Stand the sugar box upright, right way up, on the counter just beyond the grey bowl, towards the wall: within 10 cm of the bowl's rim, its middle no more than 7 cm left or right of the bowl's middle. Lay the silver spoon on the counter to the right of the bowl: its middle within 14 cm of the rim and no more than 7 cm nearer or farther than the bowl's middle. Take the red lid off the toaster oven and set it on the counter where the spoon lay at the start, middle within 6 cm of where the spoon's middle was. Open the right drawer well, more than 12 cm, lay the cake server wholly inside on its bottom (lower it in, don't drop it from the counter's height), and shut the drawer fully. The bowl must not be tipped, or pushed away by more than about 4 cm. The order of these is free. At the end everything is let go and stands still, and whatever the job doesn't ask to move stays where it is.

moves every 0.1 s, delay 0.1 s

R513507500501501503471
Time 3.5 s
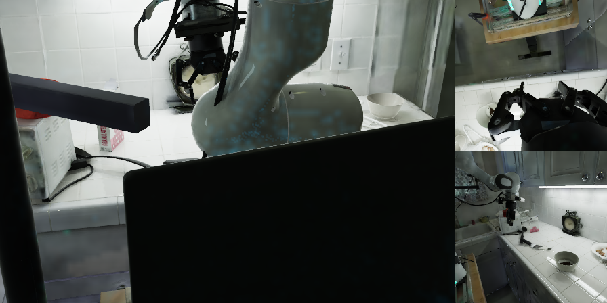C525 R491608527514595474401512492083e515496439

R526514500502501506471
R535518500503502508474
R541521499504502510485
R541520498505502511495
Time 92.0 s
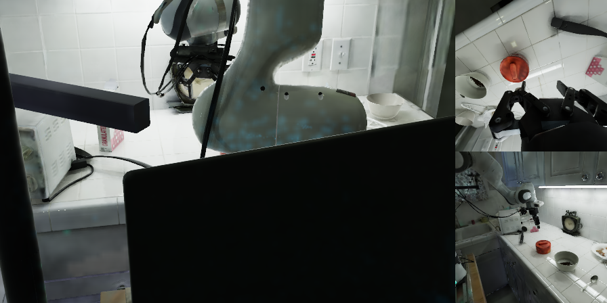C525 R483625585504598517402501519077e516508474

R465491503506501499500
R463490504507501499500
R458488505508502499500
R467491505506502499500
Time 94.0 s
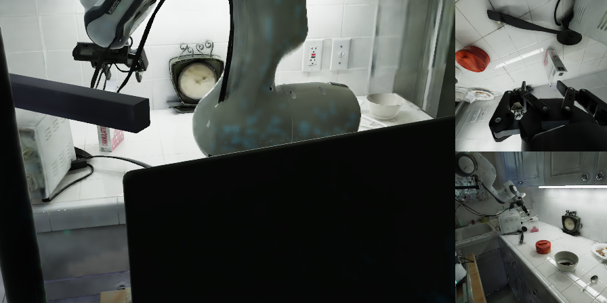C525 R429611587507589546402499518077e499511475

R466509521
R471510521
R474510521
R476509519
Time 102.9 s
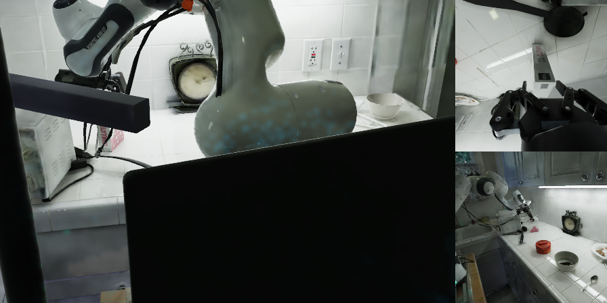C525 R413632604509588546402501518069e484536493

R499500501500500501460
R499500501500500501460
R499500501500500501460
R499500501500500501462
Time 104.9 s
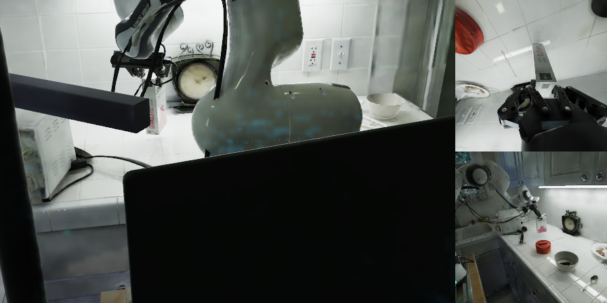C525 R447622612507589546401502512037e501523489

R531491505501494502490
R536491507500493502490
R528491506501494501490
R530490507501494501490
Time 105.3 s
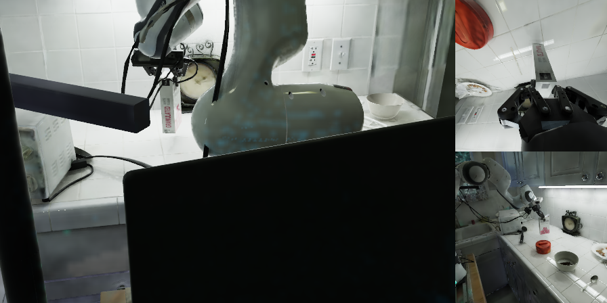C525 R459622614506589546400501509037e506521489

R530491507501494501490
R534491508501493502490
R527490507501494502490
R529490508501494502490
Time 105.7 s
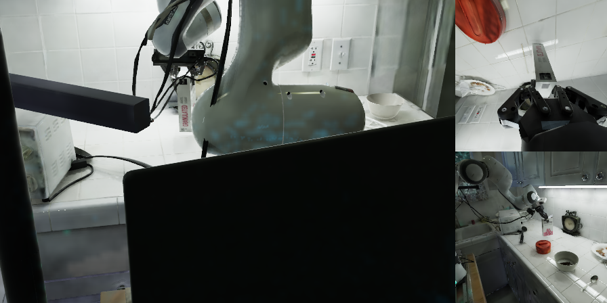C525 R470622616504589546400502506037e511520488

R531490508501494501490
R534490509502493501490
R526490508502494501490
R529490509502494501490
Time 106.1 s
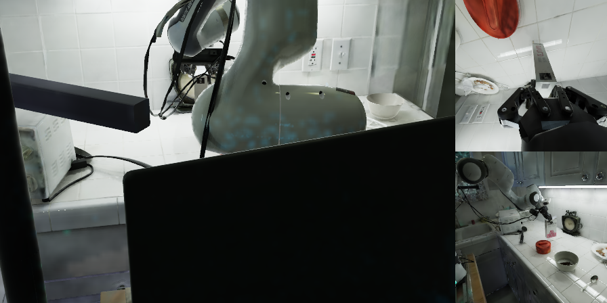C525 R482622618503589545400502503037e516520488

R530490510502494502490
R535489511502494502490
R527490510502495502490
R529491511502494501490
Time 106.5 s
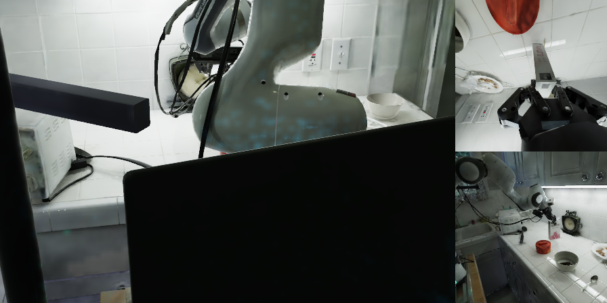C525 R494622620501589545400501500037e521519488

R530491512502494501490
R534492515503493502490
R526492514503494502490
R529493516503494502490
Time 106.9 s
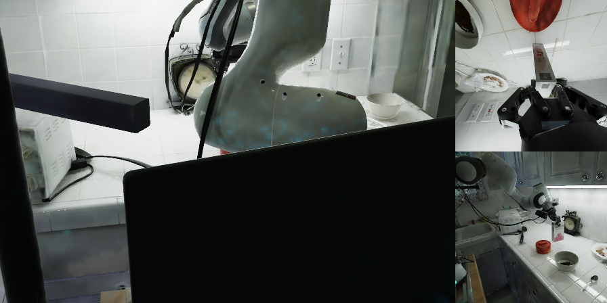C525 R505621622500589545400502497037e526519488

R530494518503494502490
R535494520503494502490
R527493521503495502490
R530493523503495502490
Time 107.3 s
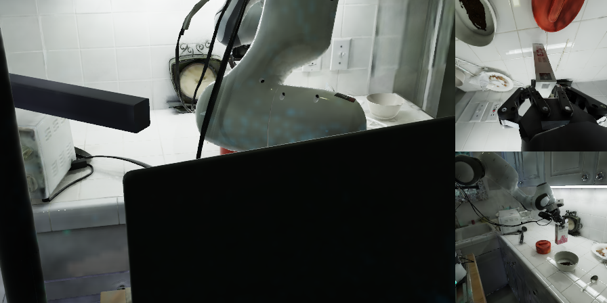C525 R515621622499590544400502494037e531520487

R532493524503494502490
R537493525503494502490
R530493523503495502490
R533493523502495502490
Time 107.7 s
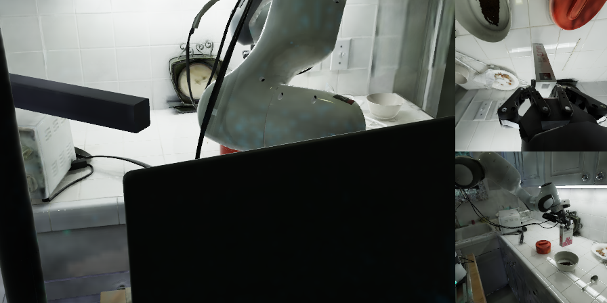C525 R526621625497589545400502490037e536522488

R534493523502495502490
R539492524501494502490
R531492522501495502490
R534495522502495502490
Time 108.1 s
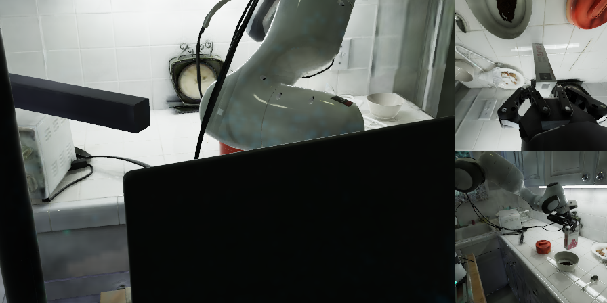C525 R537621627496589545401502487037e542525488

R536498522502495503490
R538500522502495503490
R532499521502495502490
R524505519502496502490
